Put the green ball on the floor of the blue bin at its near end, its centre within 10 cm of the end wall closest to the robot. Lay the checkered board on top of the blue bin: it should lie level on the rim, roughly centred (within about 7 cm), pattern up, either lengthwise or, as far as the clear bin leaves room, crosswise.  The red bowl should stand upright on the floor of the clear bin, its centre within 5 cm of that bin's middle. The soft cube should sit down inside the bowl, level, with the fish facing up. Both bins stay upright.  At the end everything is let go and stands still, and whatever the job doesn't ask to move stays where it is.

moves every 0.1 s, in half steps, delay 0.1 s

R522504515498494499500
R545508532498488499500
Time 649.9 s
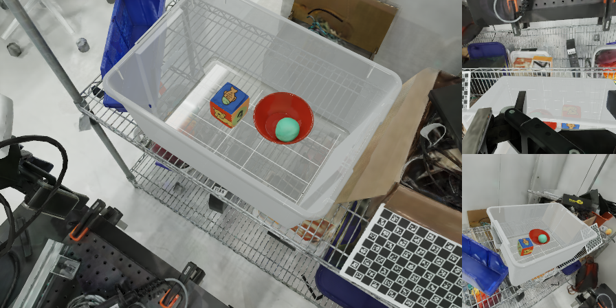C565 R446629298531595508425519563088e373550186

R583516556494478500500
R614520575491470501500
R632526589488466502500
R641530599488464502500
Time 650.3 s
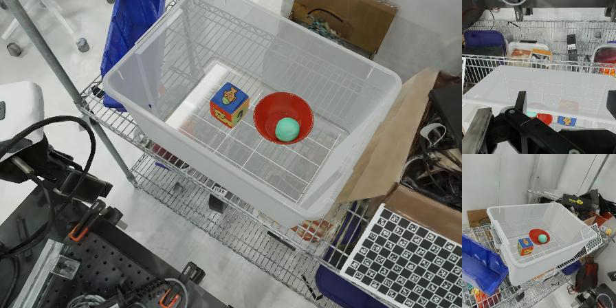C565 R457632305531594511418521553088e380544196

R643536604488464502500
R643538604488464502500
R643542606488464502500
R643544604489464500500
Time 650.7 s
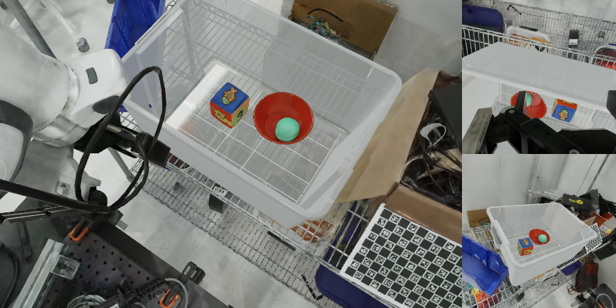C565 R475637318529595512410522537088e395536215

R641548603490464498500
R641552603490464498500
R640558603490466498500
R640562603491466496500
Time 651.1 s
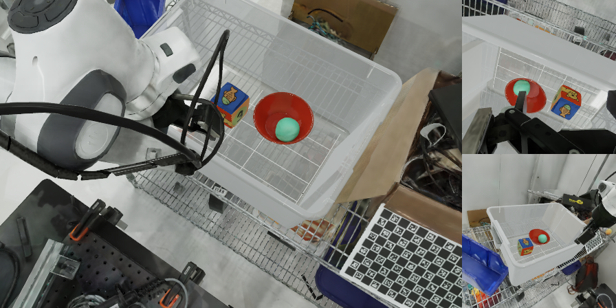C565 R492645331526596513405523521088e412535233

R638568602493468497500
R637574599493470497500
R633580598493472497500
R629586596494472498500
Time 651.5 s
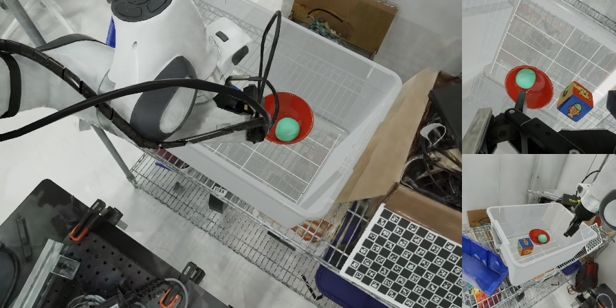C565 R509656342525596512403524506088e428542249

R624594594497474497500
R618600592497478497500
R609610588497480497500
R603616586499482497500
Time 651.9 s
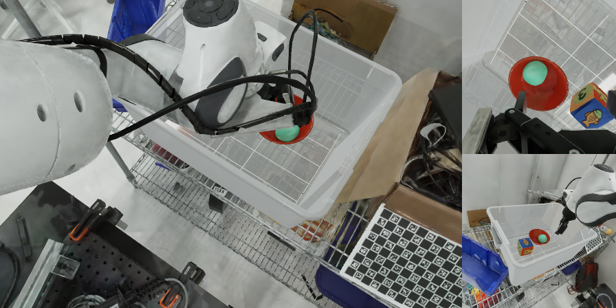C565 R523671353523597512403524495088e442554262

R590612576500486496500
R580604567502490496500
R564580554502492496500
R552558543502494494500
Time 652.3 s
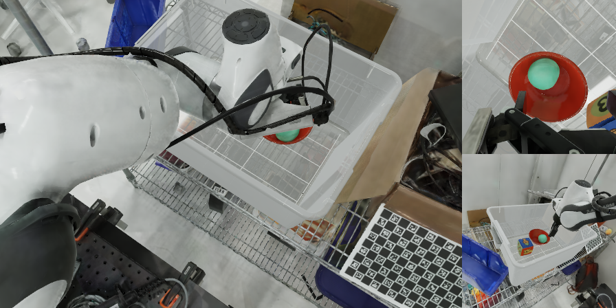C565 R532688360522597512403523491088e451568271

R541528532502496494500
R531506524502496494500
R525494517502496496500
R521488513
